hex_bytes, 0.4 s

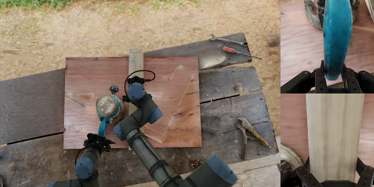R -19 1407 208, -1 100 1, 100 1 2, 84. L -204 1380 -3, 9 92 39, 97 0 -24, 31. Camera 1457, 0 98 17, 100 0 0

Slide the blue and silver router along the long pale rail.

7FF7E67FF80080080538A7D98137EF80E7FD7E7C4E
